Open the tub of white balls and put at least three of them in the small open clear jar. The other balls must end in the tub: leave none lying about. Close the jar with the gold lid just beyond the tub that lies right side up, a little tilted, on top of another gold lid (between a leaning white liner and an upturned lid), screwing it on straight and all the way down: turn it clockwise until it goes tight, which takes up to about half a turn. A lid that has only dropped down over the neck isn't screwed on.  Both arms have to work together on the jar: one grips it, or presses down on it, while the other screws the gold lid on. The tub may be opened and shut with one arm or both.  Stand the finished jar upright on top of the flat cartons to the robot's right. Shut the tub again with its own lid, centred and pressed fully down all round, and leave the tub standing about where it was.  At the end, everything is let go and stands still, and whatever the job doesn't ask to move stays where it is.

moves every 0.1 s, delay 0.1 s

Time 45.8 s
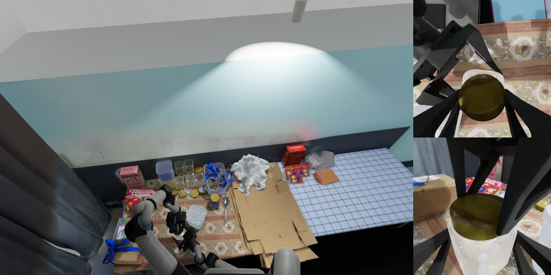C546 R449801353423508563564501577075e554766282 L451793352500589455400499499056e430696322

L500500499500504499500
L500500499500509500500
L500500499499519499500
L498501499499527499500e515498512
L498501500499536500500
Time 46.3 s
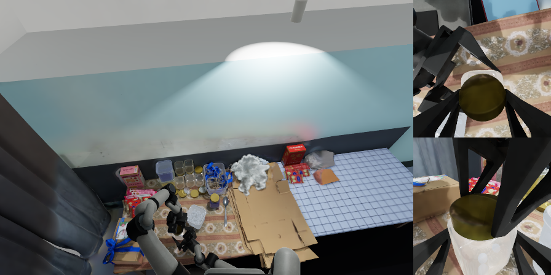C546 R449801353423508563563501577075e554766282 L451793351492590456402500518056e431696323

L497500500500541501500
L497500500500538501500
L498501500500532501500e505492503
L499501501500522500500e507487505
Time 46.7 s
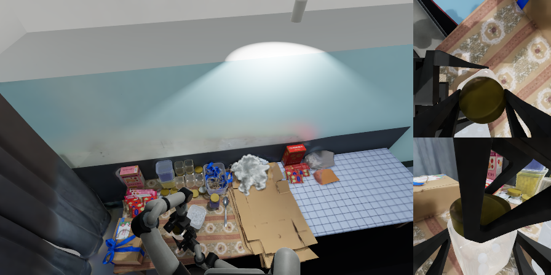C546 R449801353423508563564501577075e554766282 L450793351470589466425500566057e435695326

L500500501500514500500
L500499503500506500500
L501500502e505494503
L501500503e504494502
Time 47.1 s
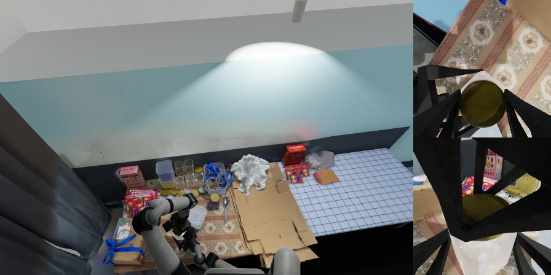C546 R450802353423508563564501577075e554766282 L449793351464589471437500578057e437692327

L501499503
L501499503
L501500503
L501500503
L501500503
L500500502
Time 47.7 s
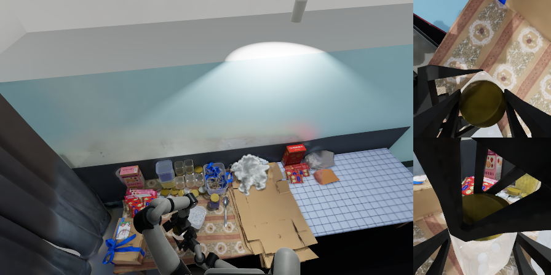C546 R450802354423509564564501577075e554766282 L449793351464589471438500578056e438691327

hold
hold
L500499501501500500516
L500500500501500500516
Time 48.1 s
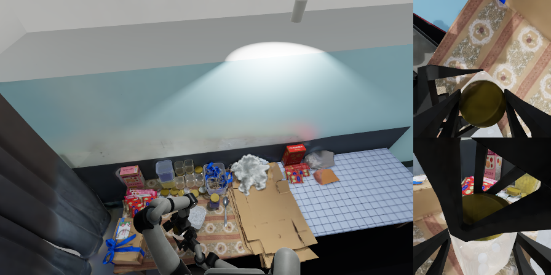C546 R450802354423508564564501577075e554766282 L449793351464589471438500578059e438691327

L499500500500500500512
hold
R501501499
hold
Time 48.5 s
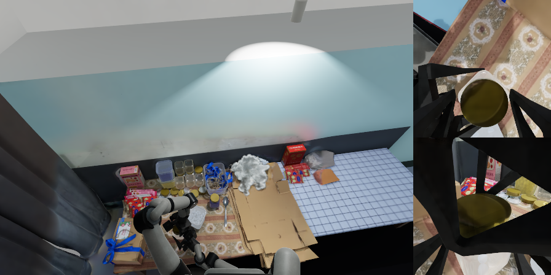C546 R450801354423508564564501577075e554766282 L450793351465589471437500578072e438691327

hold
L499492500500498500500
L500485500500496500500
L498476501500491501500e502478499
L498472502501487501500e503475498
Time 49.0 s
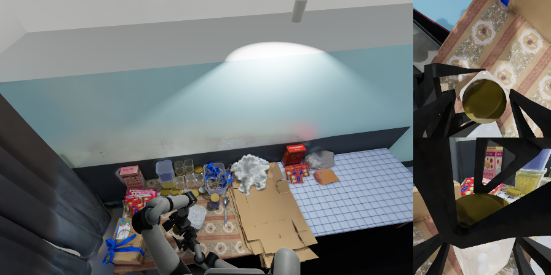C546 R450801354423508564564501577075e554766282 L450790351467589469434501575072e437689327

R508501494 L491476506501479501500
R516500489 L488483508501472501500
R533502481 L481486509501467502500
R547503477e542500469 L485484509500467501500
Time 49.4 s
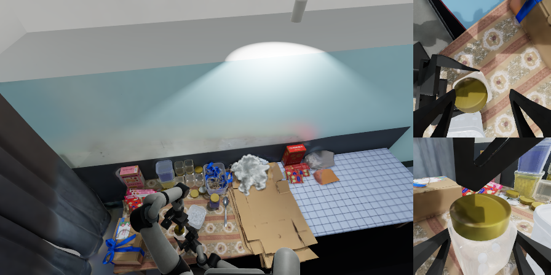C546 R453799351423506563563501577075e559766280 L447782352479589460413501549072e438682326

R561506484e549497466 L485484511501470501500
R567508490 L486486509501473502500
R569509495 L491490506500482502500
R571504503e548482487 L494493507501489502500
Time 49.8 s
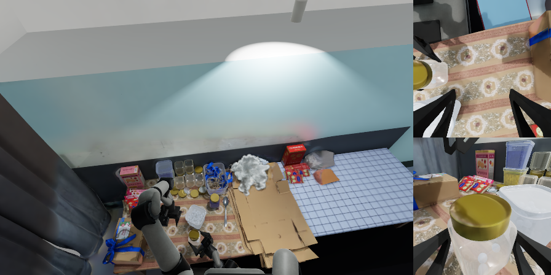C546 R476800345423507563564502577075e577764270 L442777354497589454400501509072e439678327

R569501511e542480490 L498496505501495501500e496502498
R567501513 L496498502e492505496
R564503514
R564501519 L500502498
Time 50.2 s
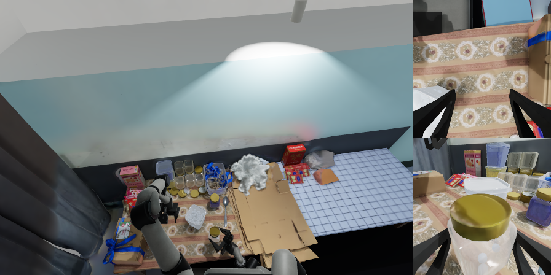C546 R503800349423507564564502577075e594755268 L441775356498590456400499502072e439677326

R567497527 L501502499
R566498526
R566503523
R566504523
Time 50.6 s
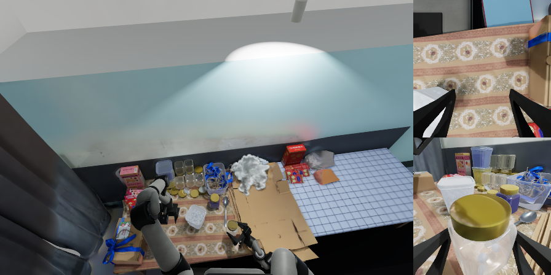C546 R528798358423506563563502577075e605746271 L441776356499589455400500502072e439678326

R563501524 Le495504498
R561499523 Le494505497
R547502517e503497503
R536506513e498503501
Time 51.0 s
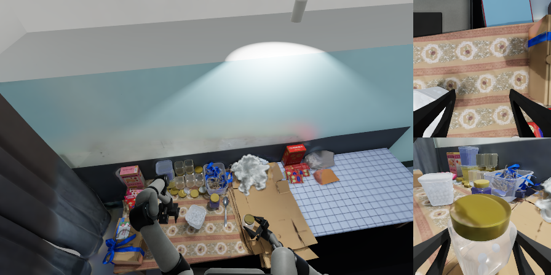C546 R552798366423507563563501578075e610741274 L441776356498589455400499502072e438679326

R518514507
R506524500
R499519500
R500513500
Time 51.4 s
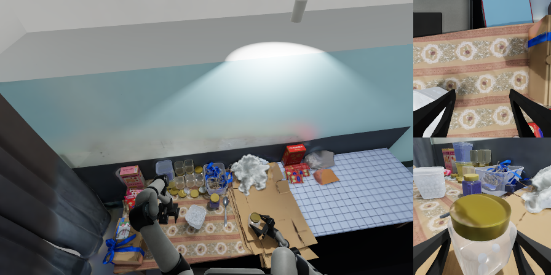C546 R559803369423508563563501577075e608744274 L441776356498589455400499502072e438679326

R502505502
R503502502
R503503501
R503503500
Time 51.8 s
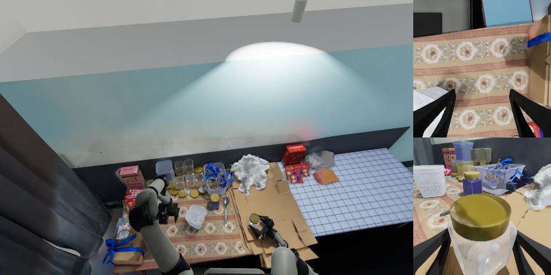C546 R559805369423507563563501577075e606746275 L441776356498589455400499502072e438679326

R503503500
R503502500
R503502501
R502502500
hold
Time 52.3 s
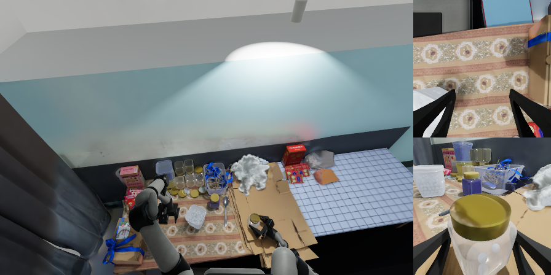C546 R559805369423507564564501577075e606746275 L441776356498589455400499502072e437679326

hold
hold
R500500500500500500514
R500500500500500500514
R500500500500500500513
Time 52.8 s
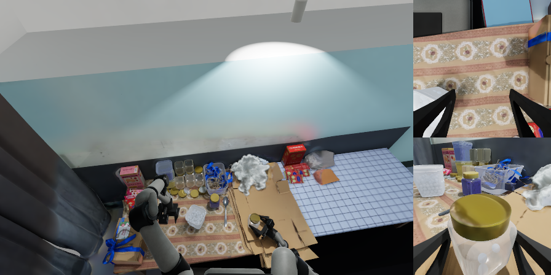C546 R560805369423507564564500577081e606746275 L441776356498589455400499502072e437679326

R499498501
R498498501
R499498500
R499499500
R506497495
R513494490
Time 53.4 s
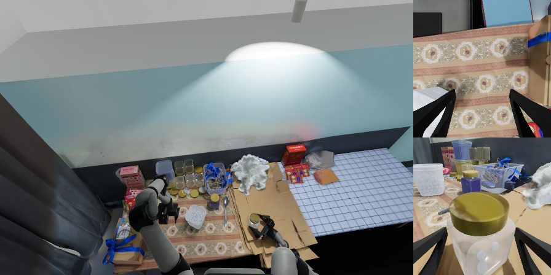C546 R560806369423507564564500577088e606745274 L441776356498589455400499502072e437679326

R523488480
R530482475
R529474476
R526469479
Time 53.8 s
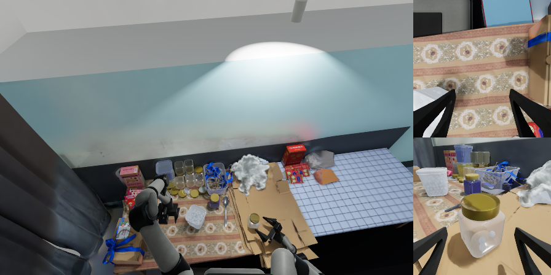C546 R569800362423507564564501577088e612738271 L441776356498589455400499502072e437679326

R516473486
R511484490
R503494494
R499500495
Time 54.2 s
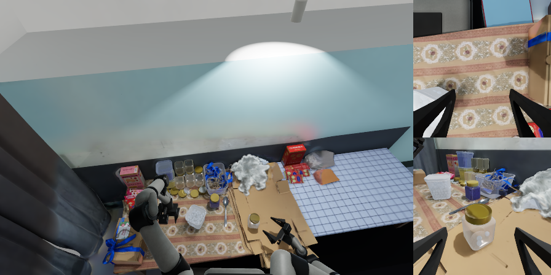C546 R575791358423508563563499577088e619726271 L441776356498589455400499502072e437679326

R499501497
R499500497
R499500498
R499501498
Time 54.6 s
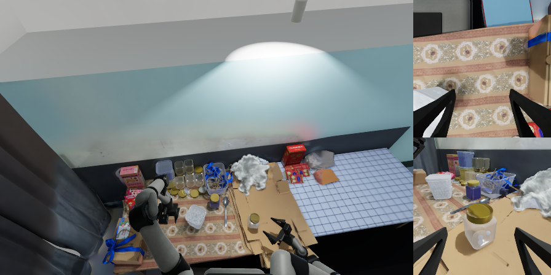C546 R575791357423508563563499577088e620725271 L441776356498589455400499502072e437679326

hold
hold
hold
hold
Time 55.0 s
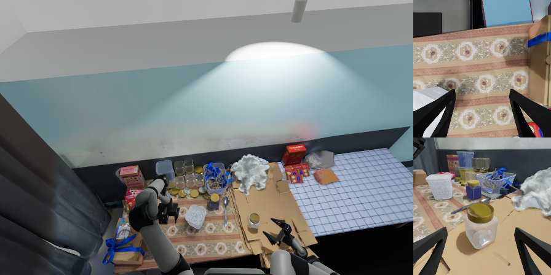C546 R575791357423508563563500577088e620725271 L441776356498589455400499502072e437679326

hold
hold
hold
hold
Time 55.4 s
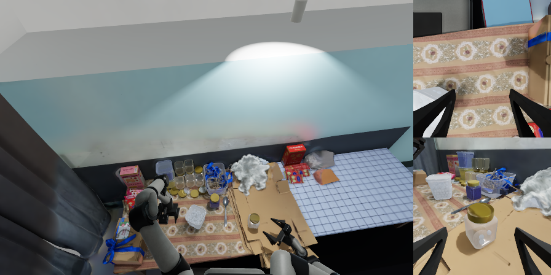C546 R575791357423508563564500577088e620725271 L441776356498589455400499502072e437679326

hold
hold
hold
hold
